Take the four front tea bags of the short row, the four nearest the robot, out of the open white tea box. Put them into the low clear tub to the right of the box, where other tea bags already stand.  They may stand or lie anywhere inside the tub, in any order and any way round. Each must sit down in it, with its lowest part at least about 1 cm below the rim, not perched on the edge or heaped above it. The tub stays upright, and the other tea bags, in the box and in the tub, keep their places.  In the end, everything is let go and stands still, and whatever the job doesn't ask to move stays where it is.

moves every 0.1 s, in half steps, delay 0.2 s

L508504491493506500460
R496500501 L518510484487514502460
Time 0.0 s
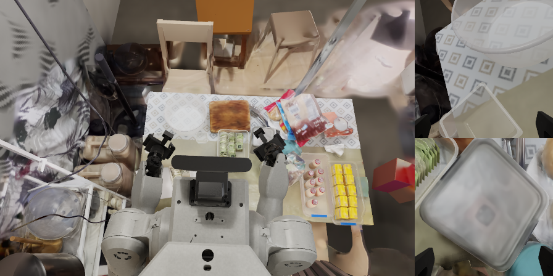C567 R565809367502583555581467548089e545802238 L443805373505562578582542462083e423797227

R496500501 L535518463474530505460
L545524450462542506472e402486540
L558530434449554509489e408490560
L561530431446558511500e427496579
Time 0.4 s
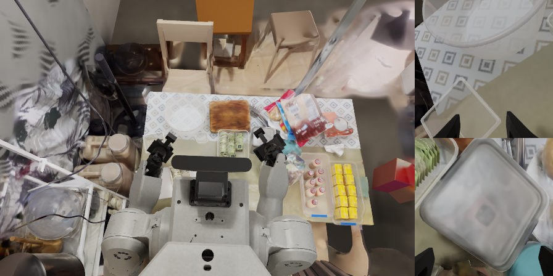C567 R565809367502583555581467548089e545802238 L450809366517574565575533442030e416796230

L570532424442562509500e434498595
L575536417434566510500e422490619
L568538418434566512500e415482635
L559534422437566513500e414476648
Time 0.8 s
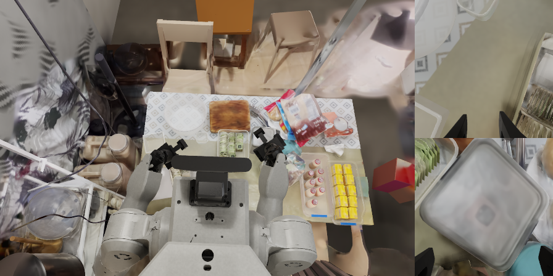C567 R565809367502583555581467548089e545802238 L463814353532590531549512414027e404795242

L538524444451550512500e432474625
L523520460464538509500e442472605
L503512485480522507500e460478566
L488502507496506505500
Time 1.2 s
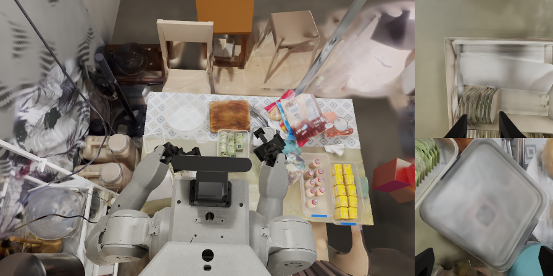C567 R565809367502583555581467548089e545802238 L474819341532594492519485403027e395792258

L486500511
L498504497
L499504496
L498504497
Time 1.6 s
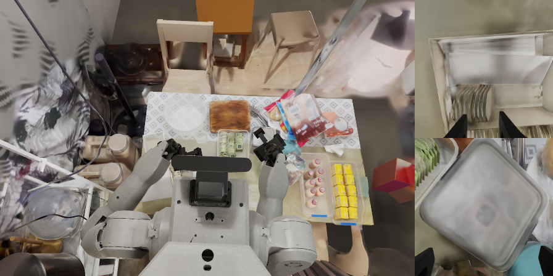C567 R565809367502583555581467548089e545802238 L472819342530595490517484403027e392791265

L499504498
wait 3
L496508498
L491516494
L487524492
L487526492e483490488
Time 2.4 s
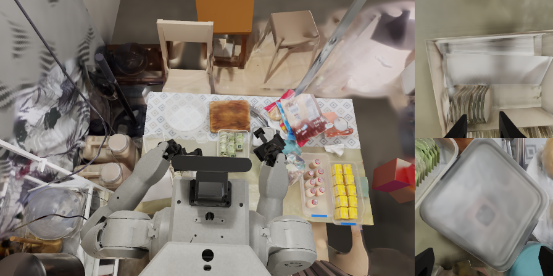C567 R565809367502583555581467548089e545802238 L472821341529595489517484403027e391790263

L490522493e481490495
L487518492
L492516499
L498514497
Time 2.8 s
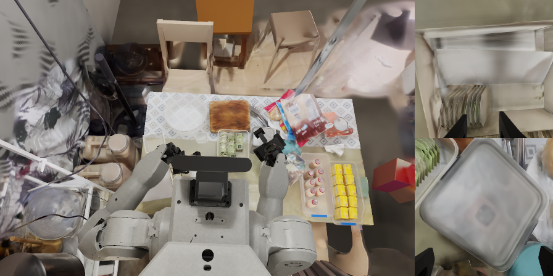C567 R565809367502583555581467548089e545802238 L470824340530595489517484403027e390790261

L500510497
L500508497
L502504499e494496505
Le493496508
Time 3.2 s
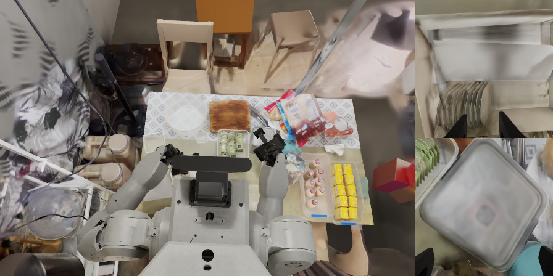C567 R565809367502583555581467548089e545802238 L469827339529595489517484403027e389789260

hold
L496500505
L498500504
hold
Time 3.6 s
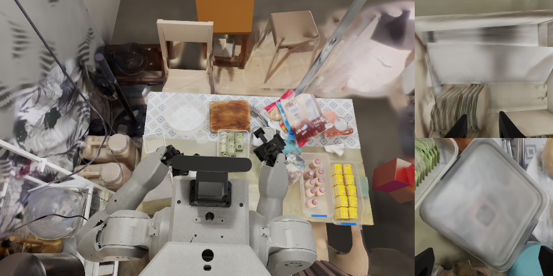C567 R565809367502583555581467548089e545802238 L470827339530595489517483403027e389789260

L498498504
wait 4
L499500506
L498496514
L497498510
L501500502
L502504493
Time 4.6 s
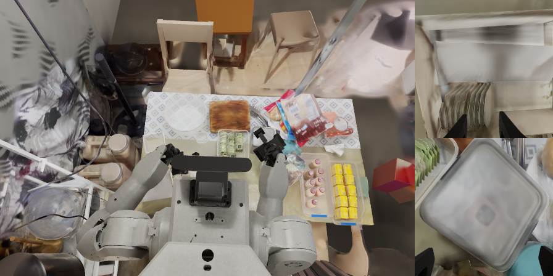C567 R565809367502583555581467548089e545802238 L470827341529595490517484403027e389789261

L503506490e493496500
L503508490e493496500
L500508493
L500508497
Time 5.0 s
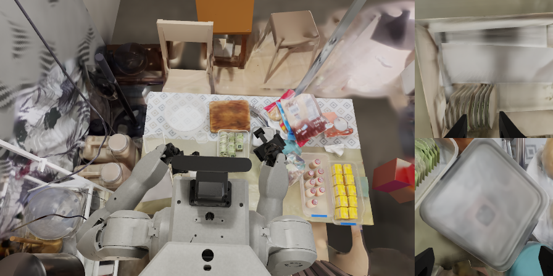C567 R565809367502583555581467548089e545802238 L470827340530595489517484403027e388789261

L500508497
L502506493
L503504488
L505502484
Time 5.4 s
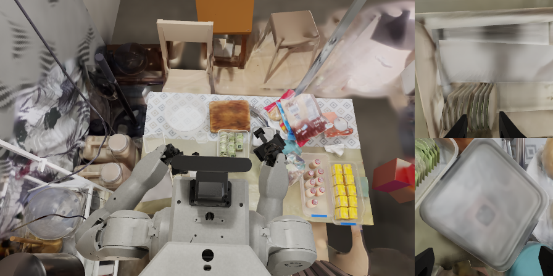C567 R565809367502583555581467548089e545802238 L469829340529595490518484403027e388788261

L507502482
L505502484
L505502484
L503498488
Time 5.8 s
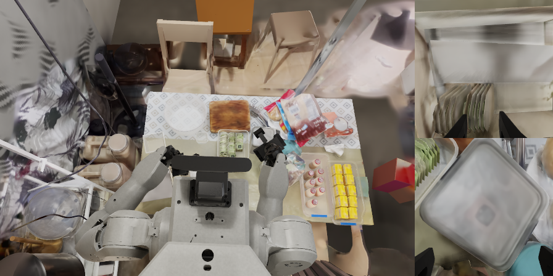C567 R565809367502583555581467548089e545802238 L470829339529595490518484403027e388788260

L502494493
L500492503
L496494508
L497498510
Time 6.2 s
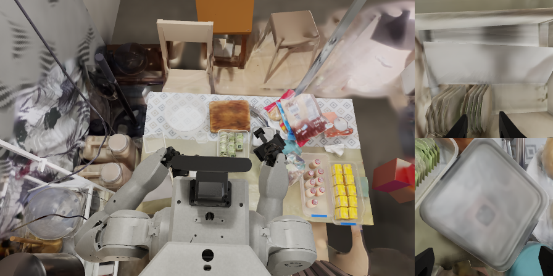C567 R565809367502583555581467548089e545802238 L470828337530595489518483403027e387788259

L498500511
L499502506
hold
hold
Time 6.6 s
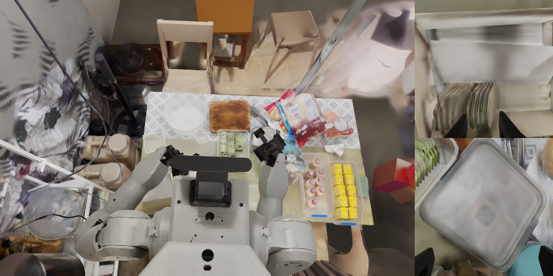C567 R565809367502583555581467548089e545802238 L470828339529595490518484403027e387788260

hold
L502492499
L500484500
L500486500
L499490498
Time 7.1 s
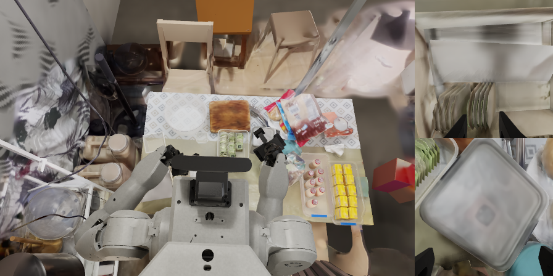C567 R565809367502583555581467548089e545802238 L470827339530595489517483403027e387788261

L498500497
L499508496
L499510496
L500510497
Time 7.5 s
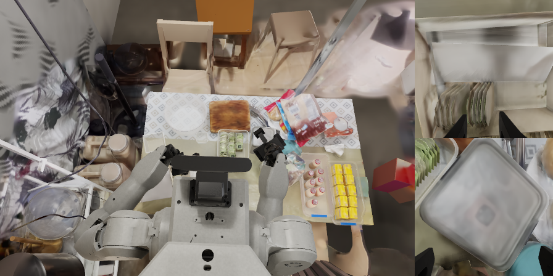C567 R565809367502583555581467548089e545802238 L470826339530595489517484403027e387788261

L499508496
L499504496e494496502
Le495496504
hold
hold
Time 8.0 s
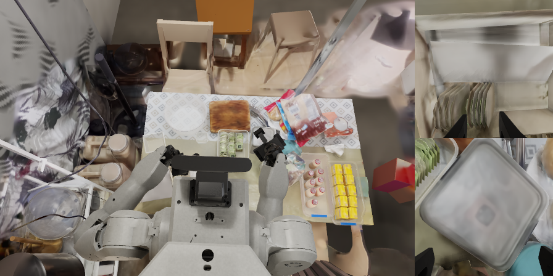C567 R565809367502583555581467548089e545802238 L470827338530595489517483403027e387788261

hold
L500502497
L501504494
L502504496
L501506494
L502508496
